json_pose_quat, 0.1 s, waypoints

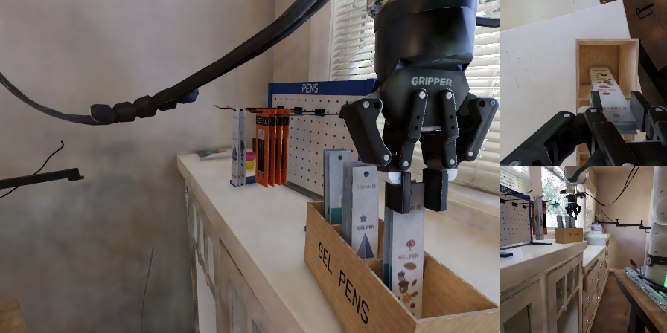R 432 -397 177, -10 -15 -98, -83 56 0, 33. Camera 163 -463 272, 66 70 -27, 73 -68 0
{"arm": {"position": [0.432, -0.397, 0.177], "rotation": [0.077, 0.466, -0.880, 0.043], "gripper": 0.033}}

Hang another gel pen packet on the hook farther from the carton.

{"arm": {"position": [0.433, -0.395, 0.231], "rotation": [0.078, 0.468, -0.879, 0.042], "gripper": 0.019}}
